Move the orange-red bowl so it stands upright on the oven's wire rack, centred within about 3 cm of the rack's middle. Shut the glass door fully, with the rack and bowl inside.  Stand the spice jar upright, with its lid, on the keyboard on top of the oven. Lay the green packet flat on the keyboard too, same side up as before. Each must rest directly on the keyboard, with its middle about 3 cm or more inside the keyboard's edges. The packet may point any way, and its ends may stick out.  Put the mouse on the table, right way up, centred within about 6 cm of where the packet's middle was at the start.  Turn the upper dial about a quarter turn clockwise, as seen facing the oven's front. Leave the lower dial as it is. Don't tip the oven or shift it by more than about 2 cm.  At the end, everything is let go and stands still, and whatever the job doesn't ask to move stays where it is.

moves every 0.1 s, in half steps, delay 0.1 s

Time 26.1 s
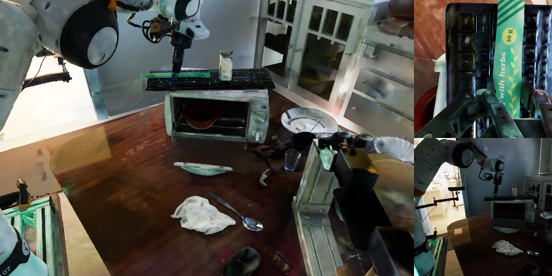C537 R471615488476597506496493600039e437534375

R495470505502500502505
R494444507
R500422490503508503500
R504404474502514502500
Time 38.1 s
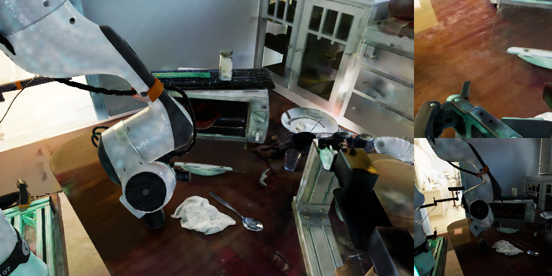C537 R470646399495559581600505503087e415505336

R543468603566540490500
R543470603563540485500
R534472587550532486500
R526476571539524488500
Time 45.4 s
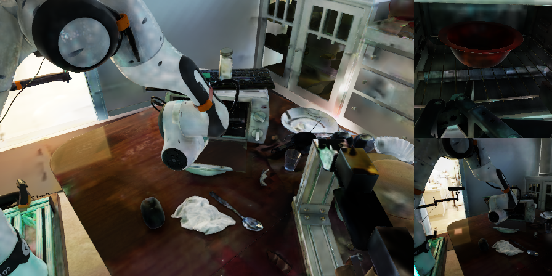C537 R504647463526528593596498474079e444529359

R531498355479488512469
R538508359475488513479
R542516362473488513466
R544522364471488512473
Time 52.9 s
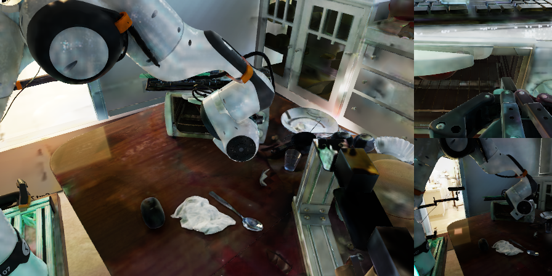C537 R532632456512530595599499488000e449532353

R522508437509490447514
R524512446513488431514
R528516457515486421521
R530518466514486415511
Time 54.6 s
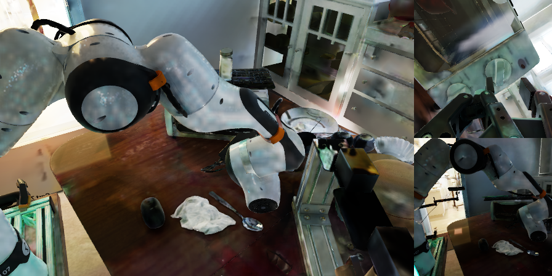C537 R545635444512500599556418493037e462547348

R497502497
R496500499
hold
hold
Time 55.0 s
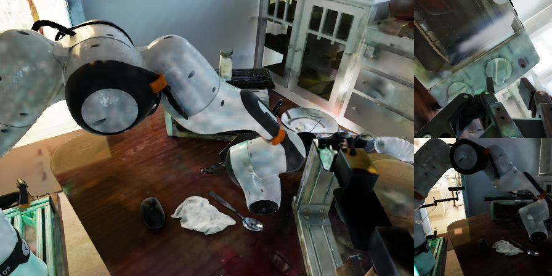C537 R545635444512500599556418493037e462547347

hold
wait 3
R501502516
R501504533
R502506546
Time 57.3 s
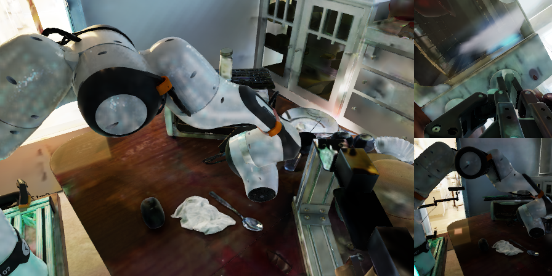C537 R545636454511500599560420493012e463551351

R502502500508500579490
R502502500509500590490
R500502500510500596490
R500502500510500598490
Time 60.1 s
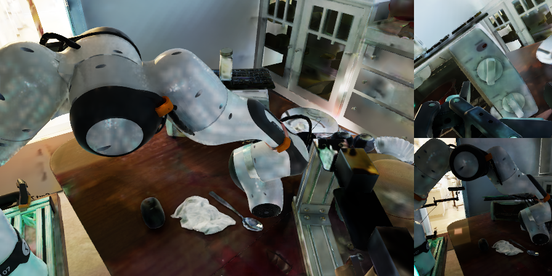C537 R547638443513500599580559489088e465550341

R471482492
R475486491
R482492490
R488498489
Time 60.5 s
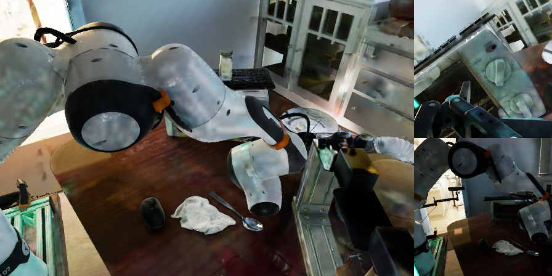C537 R545636443511500599580559491088e464548341

R495502493
R498504498
R502504502
R503502505
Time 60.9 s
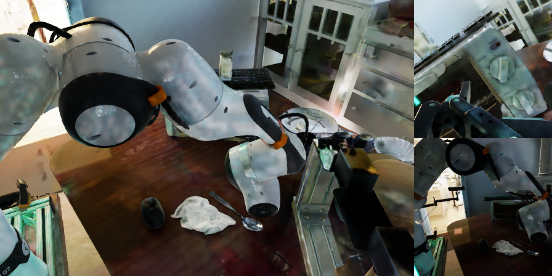C537 R543636441511500599581558491088e463546341

R505502505
R505502505
R505502505
R505502505
R505502503
R505502503
R505502503
R505502503
R505502503
R505502503
R505504503
R504504501
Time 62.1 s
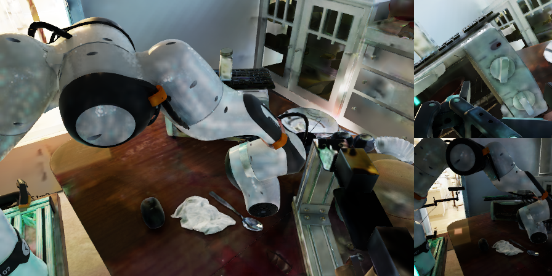C537 R543636441511500599581558491088e463547341

R504502501
hold
hold
hold
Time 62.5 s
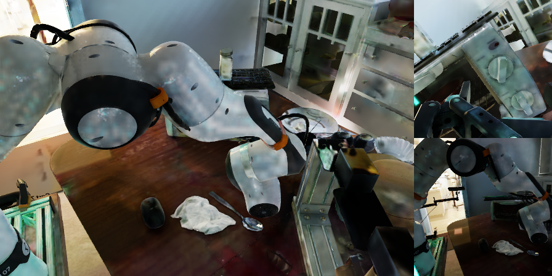C537 R544636441511500599581558491088e464547341

done
